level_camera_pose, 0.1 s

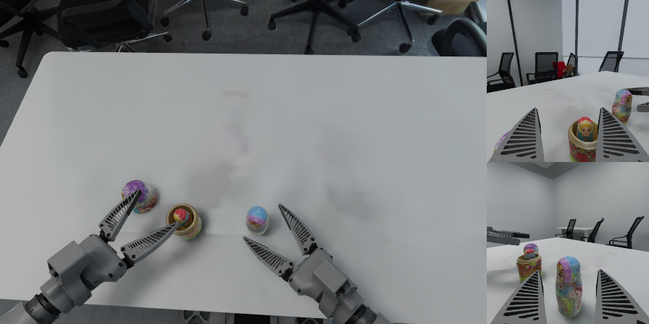R 27 656 160, -66 15 74, 74 -1 67, 99. L -216 618 186, 62 20 76, 78 0 -63, 108. Camera 745, -3 90 44, 100 3 0
R507664290434515574574499567099 L446655297562520576578500437108

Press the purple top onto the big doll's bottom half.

R509665287434518573574500567100 L438655301562517577578500438110
